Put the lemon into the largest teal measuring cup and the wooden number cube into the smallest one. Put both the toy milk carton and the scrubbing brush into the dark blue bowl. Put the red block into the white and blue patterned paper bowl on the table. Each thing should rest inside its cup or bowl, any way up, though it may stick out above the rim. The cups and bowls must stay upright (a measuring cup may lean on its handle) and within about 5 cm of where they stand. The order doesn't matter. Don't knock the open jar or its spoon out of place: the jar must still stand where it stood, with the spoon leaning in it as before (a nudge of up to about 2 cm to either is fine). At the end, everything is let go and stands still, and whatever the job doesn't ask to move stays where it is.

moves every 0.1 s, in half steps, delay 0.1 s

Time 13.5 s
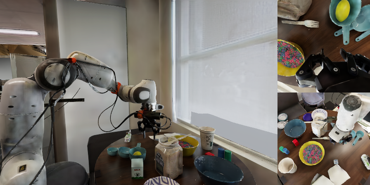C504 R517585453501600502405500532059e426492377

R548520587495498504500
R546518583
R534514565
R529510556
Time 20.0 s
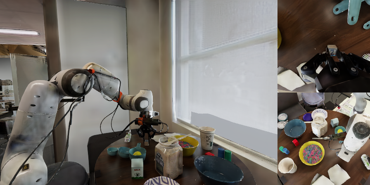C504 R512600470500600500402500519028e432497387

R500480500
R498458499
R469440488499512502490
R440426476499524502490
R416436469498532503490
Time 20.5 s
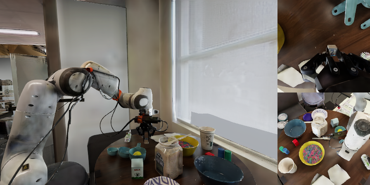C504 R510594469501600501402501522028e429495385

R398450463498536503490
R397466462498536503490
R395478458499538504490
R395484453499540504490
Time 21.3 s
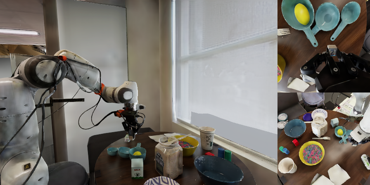C504 R485585459501600499415502552028e411488369

R404488455503540502490
R407490452503540502490
R413490453503538502490
R433492466503530502490
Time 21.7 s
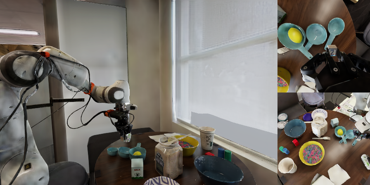C504 R473584452501600499425502566028e403486361

R444496469503526502490
R453500473502524504490
R459502475502522504490
R464502481502520504490
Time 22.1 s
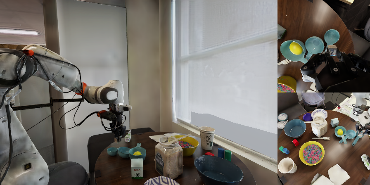C504 R467584446501600499432502573028e396487354

R469500485502516504490
R473498490503516502490
R474498491503514502490
R475498494503514502490
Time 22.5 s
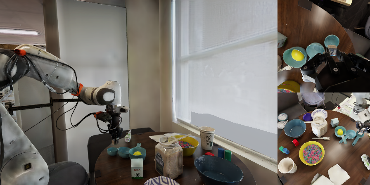C504 R464585443501600499436502577028e393487351

R476498495503514502490
R480498497503512502490
R483496503503510502490
R488494506503508502490
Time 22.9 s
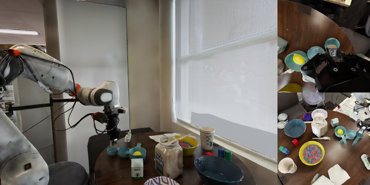C504 R462586441502600499438502579028e391488349

R490494510503508502490
R492494511502506504490
R492496511504506505490
R495496511502504504490
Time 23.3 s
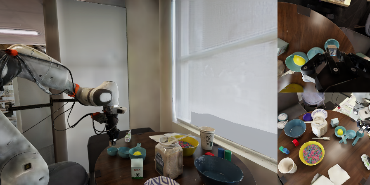C504 R461586441501600499440501580028e391488348

R497496508
R500496507
R501496506
R501496506
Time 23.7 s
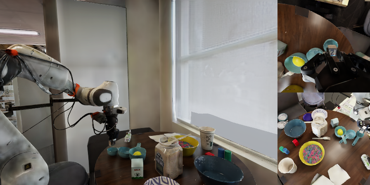C504 R461585441500600500441500581028e391488348

R500498503
hold
hold
hold
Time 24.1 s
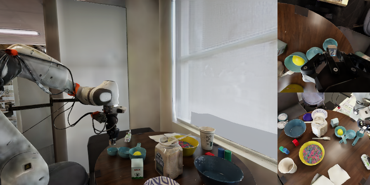C504 R461585442500600500441500580028e391488348

hold
hold
hold
hold
hold
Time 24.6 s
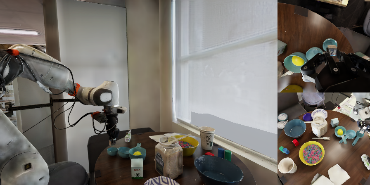C504 R461585442500600500441500580028e391488349

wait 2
R498514499
R498530499
R498540499
R500546500
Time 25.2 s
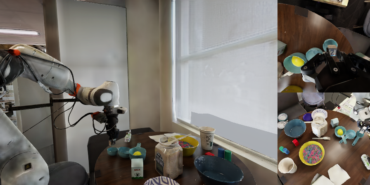C504 R460587442499600499441500580028e392488350

R502542501
R502538501
R500530503505500496490
R500526503505500496490
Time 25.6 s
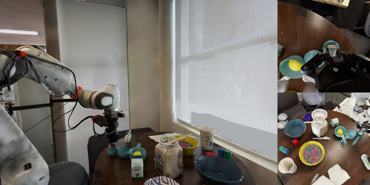C504 R460592441498600498441500580028e393487351

R500518503505500496490
R502514501504500495490
R500510503504500495490
R500510503504500495490
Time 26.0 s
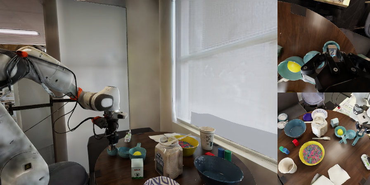C504 R460593441498600498441500580028e394487352

R502510501504500495514
R503510502504500495510
R502508501504500495510
R501506498
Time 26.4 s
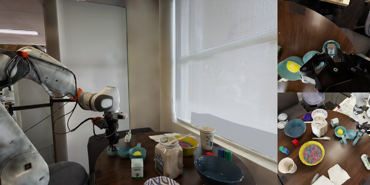C504 R460594442499600499441500580038e394487352

R500502497
R500498497
R500496497
R500494497
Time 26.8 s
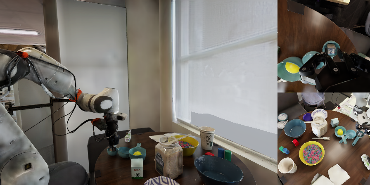C504 R460594442500600500441500580038e393487351

R500496497
R501498496
hold
R502474497
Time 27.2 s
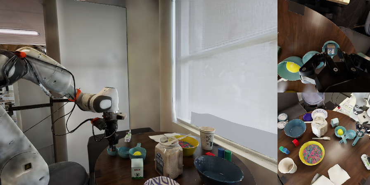C504 R460594442500600500441500580038e392488350

R503448500
R513428527499488502513
R521416553498476503513
R531434577498464503510
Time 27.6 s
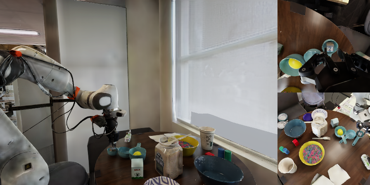C504 R461586444502600502438499579050e392488350

R534458592495458504500
R536486590492460504500
R539502593491458506500
R542508595491456506500
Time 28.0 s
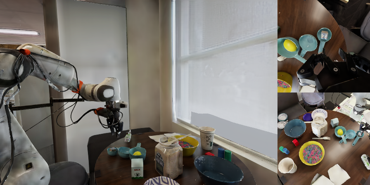C504 R464580456502600504426499567051e398487356

R541508589491458506500
R543506593492456504500
R544504596490456503500
R541504589490458503500
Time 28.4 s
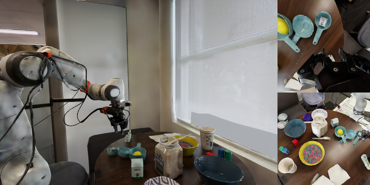C504 R469581468502600503414500551051e406487366

R542504592492458504500
R543504591492458504500
R543504586492460504500
R534506565493470502500
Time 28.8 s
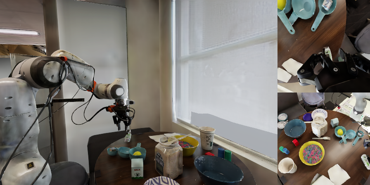C504 R473580480501600503406500535051e413489376

R533506556493472502500
R529506548493474502500
R527504544492476501500
R525504540493478502500
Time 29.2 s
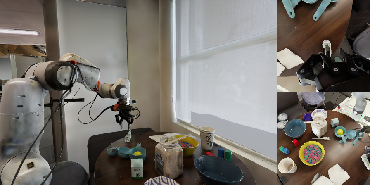C504 R476580487501600503403500525051e418491382

R521506535493482502500
R520508530493484502500
R520508527494484501500
R520506524494484501500
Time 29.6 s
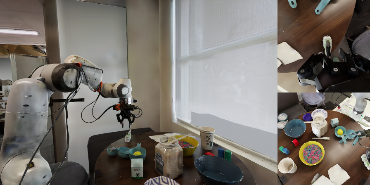C504 R477580491500600503402500520051e420492385

R520506524494484501500
R517506520492486501500
R515508516492490501500
R515508511493492502500
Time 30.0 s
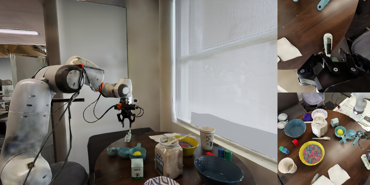C504 R478580494500600502401500516051e422493387

R514508508494492501500
R512508504494492501500
R512506504494494501500
R511506505494496501500
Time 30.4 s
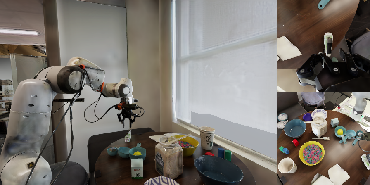C504 R478580494500600501401500514051e423494389

R509506504
R505504504
hold
hold
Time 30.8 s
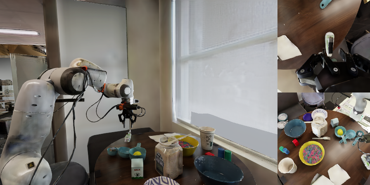C504 R479582495500600499401500513051e424495390

R500496497
R500496497
R501498496
R499498494
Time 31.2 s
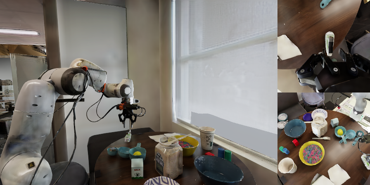C504 R480581495500600499401500513051e424495391

R498500496
R498500496
R498500496
R498500496
R498500496
R498500496
R498500496
R498500496
R498500496
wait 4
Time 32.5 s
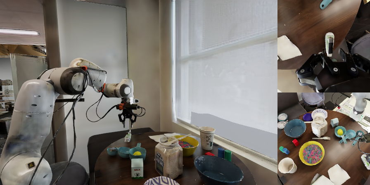C504 R479581494500600499401500513051e424495390

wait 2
R500524503
R500548500502498501500
R502558501
R502560504
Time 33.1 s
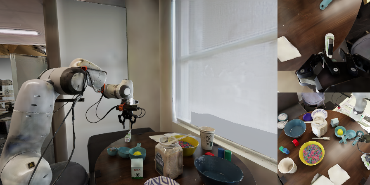C504 R479585493500600499401500513051e424495390

R504548508
R506538512
R508524513
R508516513
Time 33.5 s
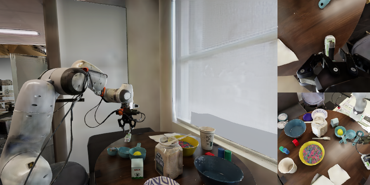C504 R478591493499600498401500513051e424495391

R508510513
R508508513
R508508513503498500460
R508508513503498500460
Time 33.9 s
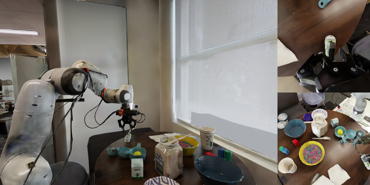C504 R479591493500600499401500513047e424496391

R506508512503498500460
R506506509503500500463
R504504505500500500473
R502500504500500500482
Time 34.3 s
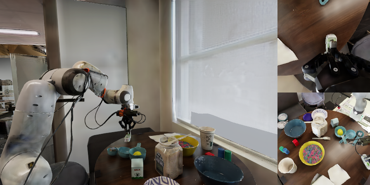C504 R479592494500600500401500512013e424496391

R502500504500500500487
R502500504500500500487
R502500504500500500488
hold
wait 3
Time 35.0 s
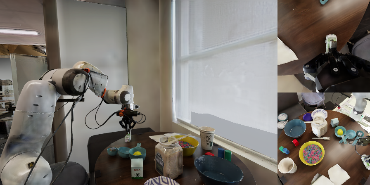C504 R479592495500600500401500512013e425496392

R502478497
R506456492
R526444474500496500490
R543436455499494502490
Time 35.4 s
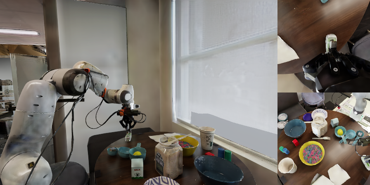C504 R481589495500600501401500512013e425496391

R551438441499492502490
R556446430498492503490
R556454427498492503490
R553458427498490503490
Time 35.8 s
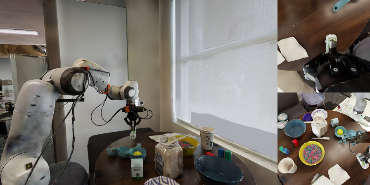C504 R492583488501600501400501507013e426495389

R532468446498494503490
R531468448499492504490
R533468445499492504490
R544464436499490504490
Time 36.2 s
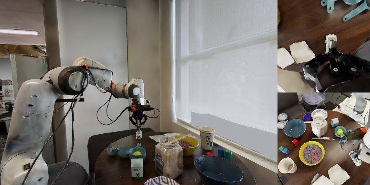C504 R501581481502600500400502503013e428495386

R531468448499494504490
R533466445502494504490
R535466446502492504490
R542464439501492506490
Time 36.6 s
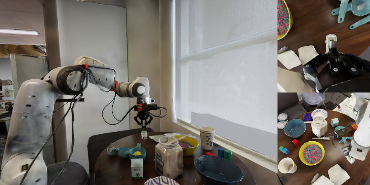C504 R510579473502600500400502499013e429495385

R527468450501494506490
R531468451502494507490
R534470450502492507490
R543468445502490507490
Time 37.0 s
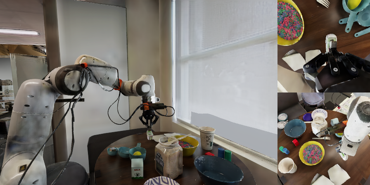C504 R518576465502600499400502495013e431495383

R528474458502494507490
R532474459502494507490
R537476460504492508490
R549476454504492508490
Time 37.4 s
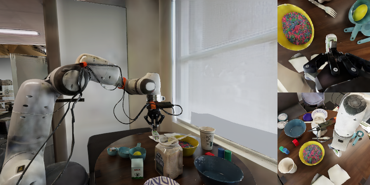C504 R526573457503600499400503491013e432495382

R535480466504494508490
R539478464504494508490
R542478463505492506490
R551474458505492506490
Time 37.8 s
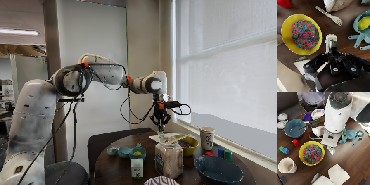C504 R535572450503600498401502487013e435496381

R535478469505494506490
R538478466504494508490
R540476465504492508490
R552474459505490506490
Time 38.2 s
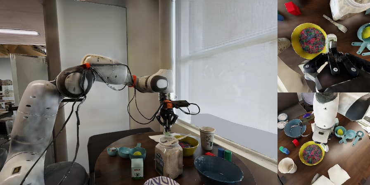C504 R543570442503600498401502484013e439498381

R537478473505494506490
R541478468507494508490
R543476465507492508490
R553474457505490506490
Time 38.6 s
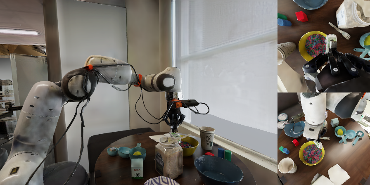C504 R551568435502600498402502480013e444500380

R538476471505494506490
R541476468505494506490
R543476465506494505490
R550472455506492505490
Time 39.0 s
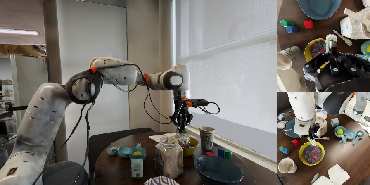C504 R559566427502600498403501476013e449503380

R535476469508494506490
R537476463508494506490
R538478458506494505490
R545476449506492505490
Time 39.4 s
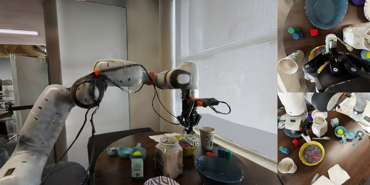C504 R566565419501600498404501473013e454507379

R530478465506494505490
R528482458506494505490
R525486452506494505490
R528488438506494505490
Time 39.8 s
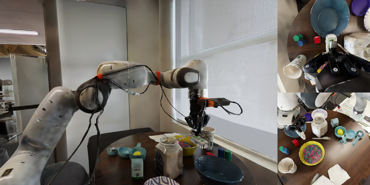C504 R572564409501600498404500470013e458510377

R520494428508494503490
R512502422508494503490
R503506428506496502490
R495504452506496502490
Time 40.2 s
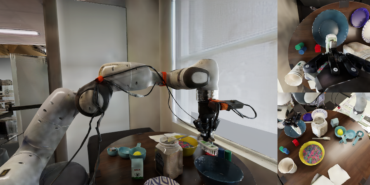C504 R577565395500600497405499468013e460512374

R489506465507496500490
R484506474507496500490
R480504476507498500490
R476500475507498500490
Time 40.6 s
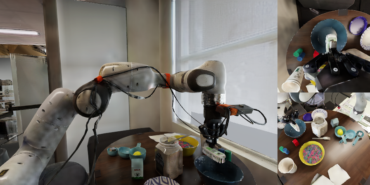C504 R578569389499600496406498466013e461511371

R475494480508500499490
R475492484508500499490
R475490490508500499490
R474490491508498499490
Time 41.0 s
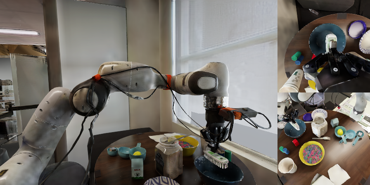C504 R577570384499600496406498466013e460510370

R476492492508498499490
R477492491508500499490
R478490496508500499490
R480488500508500499490
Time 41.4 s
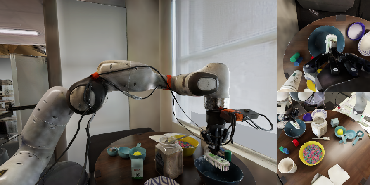C504 R576571382499600496406498465013e458509369

R481486506508500499490
R481486509508500499490
R483484510508500499490
R483484510508500499490
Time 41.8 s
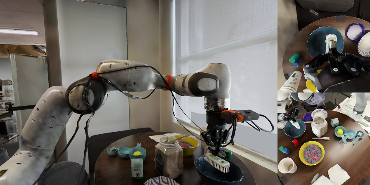C504 R576571382499600497406498465013e458508369

R482486507506500499490
R486492505
R490498503
R496504505
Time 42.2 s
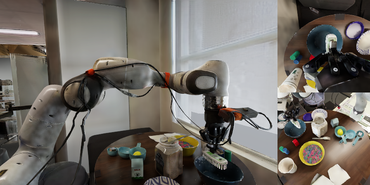C504 R574569382500600500406500465013e456506368

R500506503
R503504502
R504502501
R506500499
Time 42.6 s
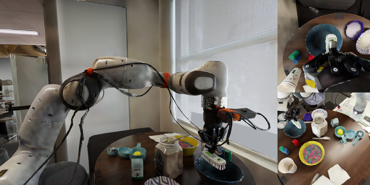C504 R573570383500600500406499465013e455506368

R506500499
R506500499
R506500499
R504500501
R504500501
R504500501
R504500501
R504500501
R504500501
R504500501
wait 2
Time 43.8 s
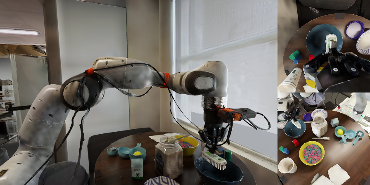C504 R574570383500600500406500465013e455506368

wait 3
R497498498
R498526499
R498554499
R498580499
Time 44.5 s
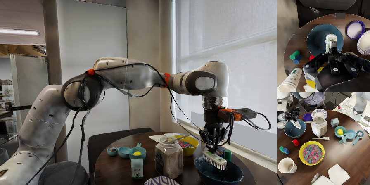C504 R575571383500600500406500465013e456507369

R498596499
R496588499
R491574499
R490552500
